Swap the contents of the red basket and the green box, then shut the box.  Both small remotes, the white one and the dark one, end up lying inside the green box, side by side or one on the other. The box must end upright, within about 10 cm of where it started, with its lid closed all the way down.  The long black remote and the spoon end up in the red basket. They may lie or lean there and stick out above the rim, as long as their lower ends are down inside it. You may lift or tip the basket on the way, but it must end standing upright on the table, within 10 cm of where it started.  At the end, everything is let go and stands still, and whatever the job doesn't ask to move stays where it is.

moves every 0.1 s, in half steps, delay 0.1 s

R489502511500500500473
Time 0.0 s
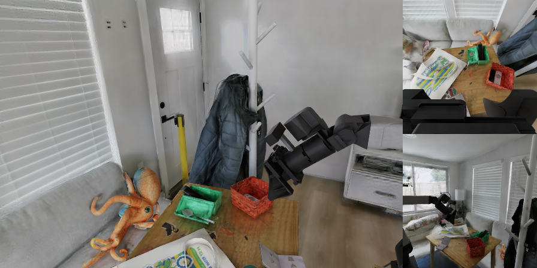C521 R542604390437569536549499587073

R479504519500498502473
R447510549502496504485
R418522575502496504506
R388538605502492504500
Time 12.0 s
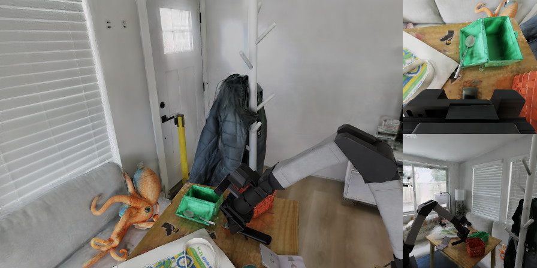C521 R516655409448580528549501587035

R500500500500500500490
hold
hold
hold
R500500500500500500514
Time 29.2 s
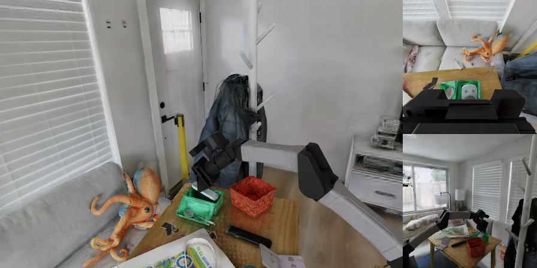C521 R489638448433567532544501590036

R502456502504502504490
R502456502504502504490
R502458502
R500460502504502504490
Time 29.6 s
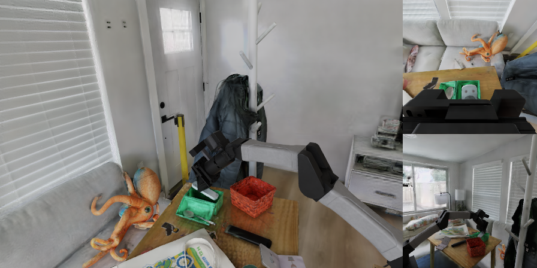C521 R488637448433567532544501590036

R502470502
R502476500
R502480500
R502480500
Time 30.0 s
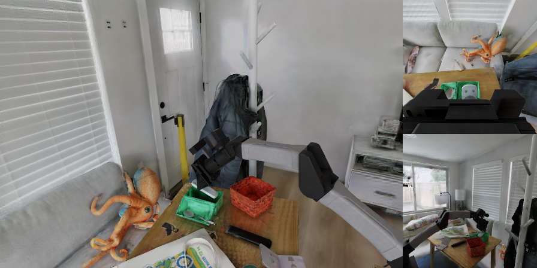C521 R489636448433567532544501590036

R500480502
R500480502
R498480502
R498482502
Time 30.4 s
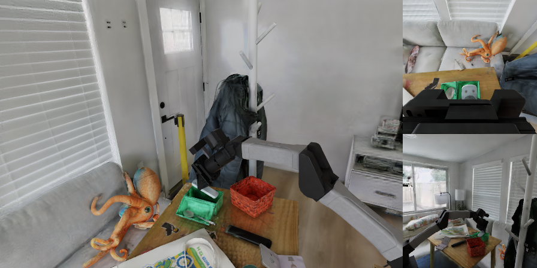C521 R489635448433567532544501590036

R498490502
hold
hold
R500504500
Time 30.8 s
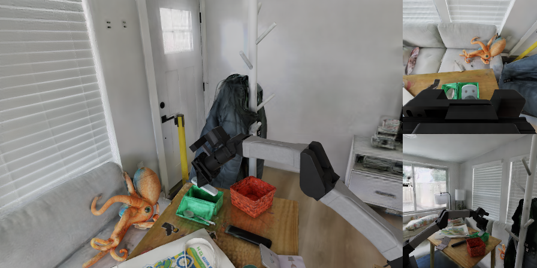C521 R489633448432566533544500590036

R500504500
R500504500
R500504500
R500504500
hold
R498520496498498500490
R496536494496498500490
R496552494494498496490
R494560496492498495490
R492562498492498493490
R490576501491498489490
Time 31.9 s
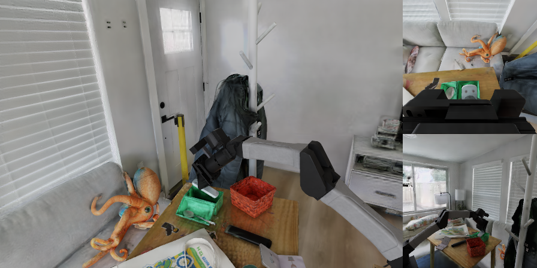C521 R489633448432566533544500590036

R494594496489498487490
R503620490485498481490
R509632483483498479490
R507632484483498481490
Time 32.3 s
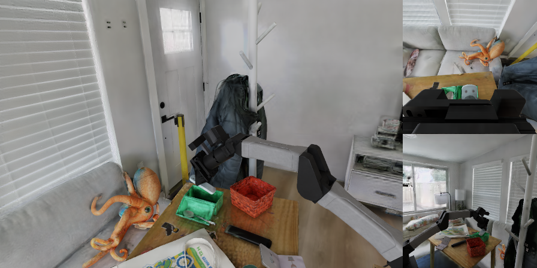C521 R487633450431564534544500590036

R507622484485498483490
R505614486485498485490
R501600488489498487490
R498586492491498491490
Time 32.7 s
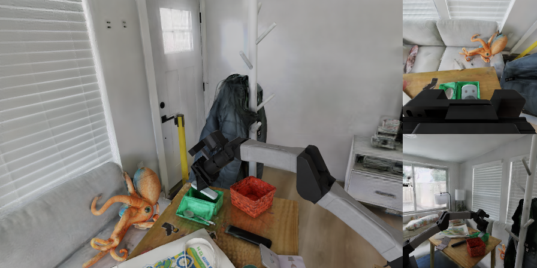C521 R488637449433567532544501590036

R498586492491498491490
R500586492491498491490
R500582492491498491490
R502570494491498491490
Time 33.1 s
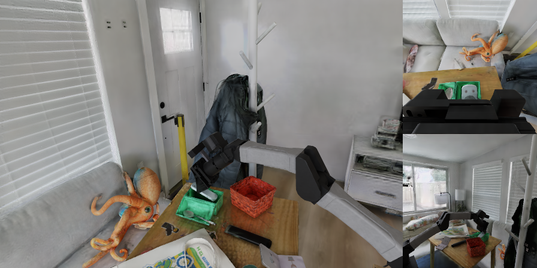C521 R488643448434569531544502590036

R502542496496498494490
R500508500
R502494502
R502494502
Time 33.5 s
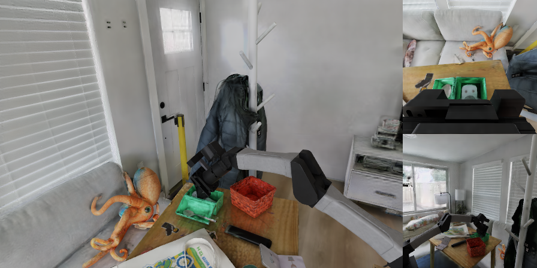C521 R488649447436572529543502590036

R502494502
R502494502
R502494502
R502494502
R500494502
R500494500
R500494500
R500494500
R500496500
R500494498
R500496498
R500496500
R500496500
R500496500500500500514
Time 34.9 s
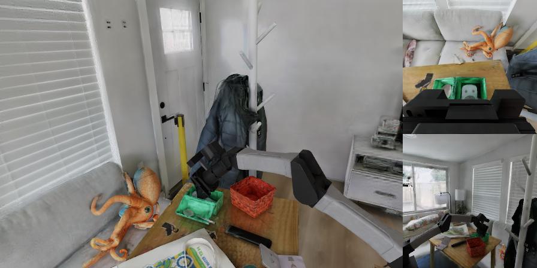C521 R488649447436572529543502590035

R500496498500500500507
R500496498500500500505
R500496498
R500496500
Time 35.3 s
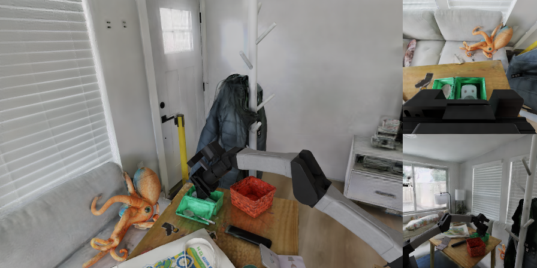C521 R488649447436572529543502590039

R500496500
hold
R500496500
R502460498502502506500
R504424498507502510500
R506390498509502515500
R502356500513504521500
R521332489513504517500
R543320477511504513500
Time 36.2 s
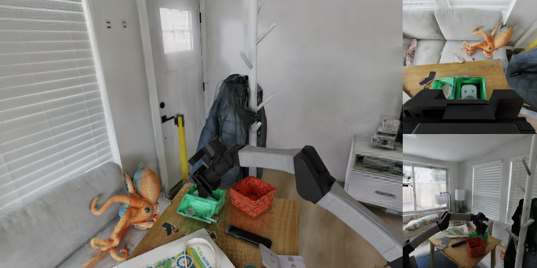C521 R490642445436571529543502590039

R580344469498510502505
R608378467488516493505
R639432481467530486505
R660480492451542481505
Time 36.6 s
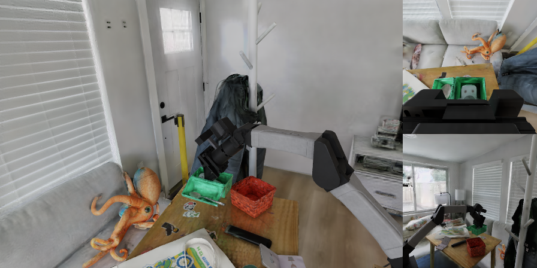C521 R501621441437572530547503588039

R670530498439552478505
R668558494433554478505
R623540482445542485505
R579512473461530492505
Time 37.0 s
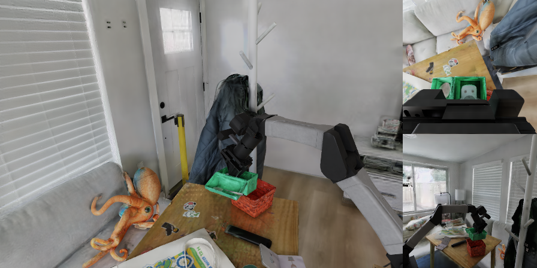C521 R523627446452584524567517573040

R542522467474516494500
R520536469484508495500
R509526475490504499500
R501518486494504502500
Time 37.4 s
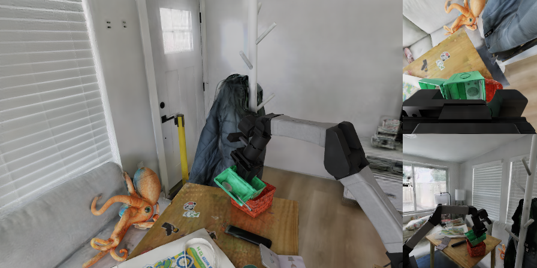C521 R532631443458589518574522564043

R496510492
R494506496
R492502498
R492498500
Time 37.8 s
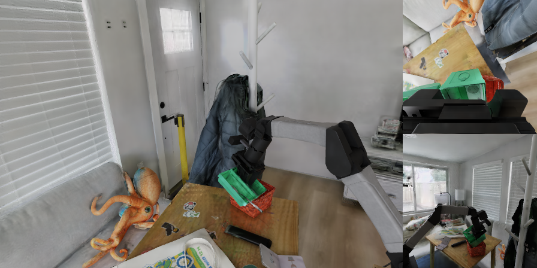C521 R532633442458589517574523563043

R492498500
R492498500
R494496500
R494496500
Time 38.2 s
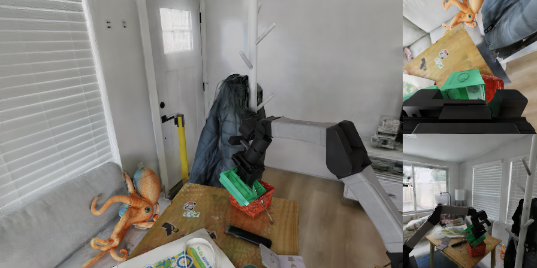C521 R532633442458589517575524562043

R494496500
R496496500
hold
hold
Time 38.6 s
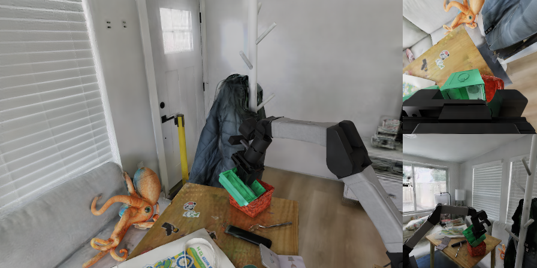C521 R531633442457588517575525562043

hold
hold
hold
R500498500500500498477
